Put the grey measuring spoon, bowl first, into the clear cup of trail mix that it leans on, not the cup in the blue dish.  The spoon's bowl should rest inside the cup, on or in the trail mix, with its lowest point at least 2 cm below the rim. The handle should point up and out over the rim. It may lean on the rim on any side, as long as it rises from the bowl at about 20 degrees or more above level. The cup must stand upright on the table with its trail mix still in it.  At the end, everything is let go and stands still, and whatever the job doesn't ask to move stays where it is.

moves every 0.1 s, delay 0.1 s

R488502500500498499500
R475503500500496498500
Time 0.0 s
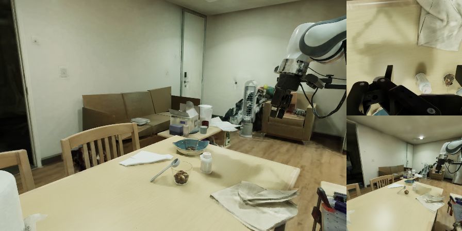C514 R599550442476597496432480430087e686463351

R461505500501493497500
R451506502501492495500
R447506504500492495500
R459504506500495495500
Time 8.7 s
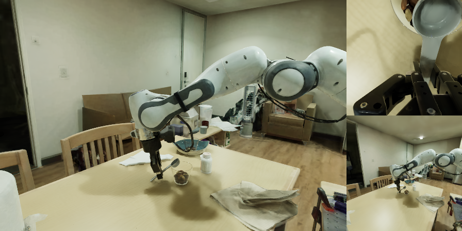C514 R488610443524597500500500400018e578508400

R502500500500500500483
R502500499500500500483
R502500499
R503500499
R503500499
R503500499
R503500499
R503500499
R502500499
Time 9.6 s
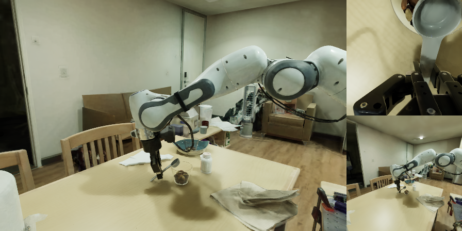C514 R488610443524597500500500400018e578507400

hold
hold
hold
R502491499500499500490
R503483499500498500490
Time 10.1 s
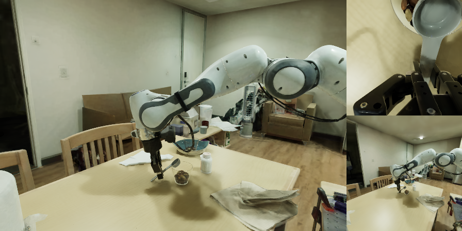C514 R489610443524597500500500400018e579506400

R502480495500490503490
R500478492499483507490
R500479489499477509490
R503480487499475510490
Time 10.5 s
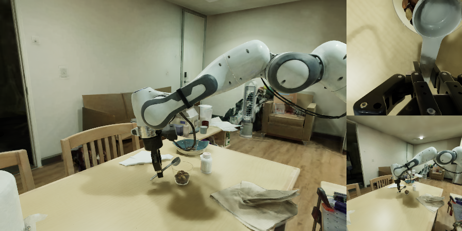C514 R488608441520598500508499400018e580502399

R506481487499473510490
R508481487498473510490
R510481488497473510490
R510481490497473511490
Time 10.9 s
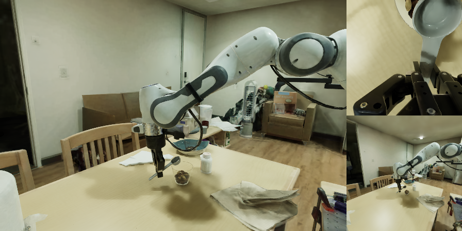C514 R488605436509600501531498405018e585491398

R511481490496473511490
R511482490495474512490
R511482489493474512490
R511482489492475512490
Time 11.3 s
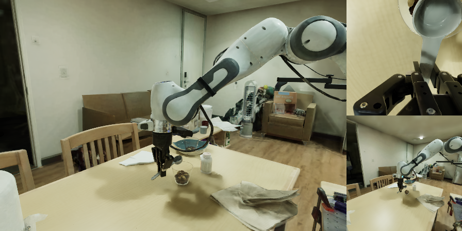C514 R490602432498600497554499416018e592483399

R511482490491475512490
R510482490490476512490
R510482491489476512490
R510483492489476512490
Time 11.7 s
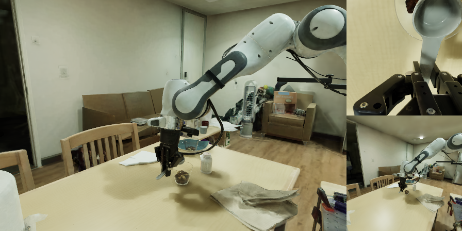C514 R495599427488598483574497432018e600477403

R510483494488476512490
R509484495488477511490
R510484495486477510490
R511483494485477509490
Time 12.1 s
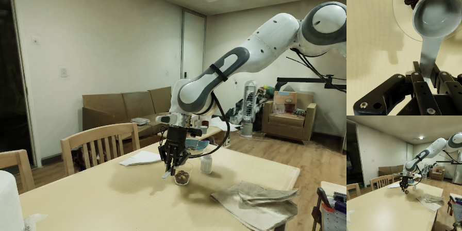C514 R498597425484594470585498447018e605475408

R510483496483477509490
R509484497482478509490
R507486500481478509490
R503487502480479508490
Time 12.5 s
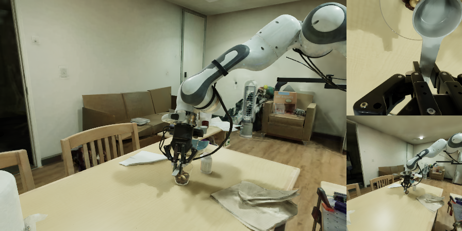C514 R505595421486587453594497466018e609476413

R499488505478480508490
R497489507478481507490
R492491508482486507490
R491492510483487506490
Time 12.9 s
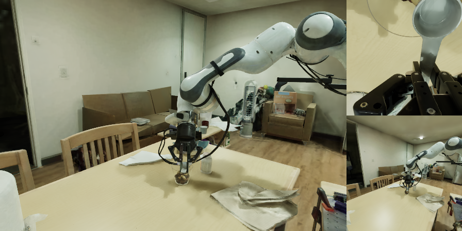C514 R511593420494577437599496485018e609480419

R492491510483487505490
R492491511484487505490
R493492514483488504490
R495494517483487504490
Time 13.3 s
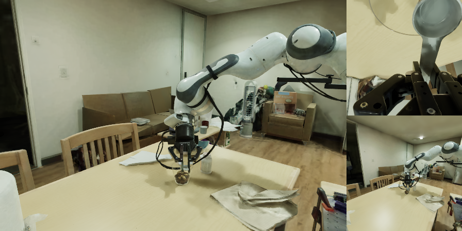C514 R512592419500567426600496496018e607488425

R495496518485489503490
R495498519487490503490
R494500518491493503490
R494500516495495503490
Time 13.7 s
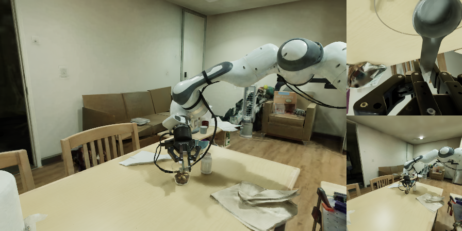C514 R513591419506556417600497505018e605497430

R494499515498496503490
R495497514499496503490
R496496513499496503490
R497497513500496502490
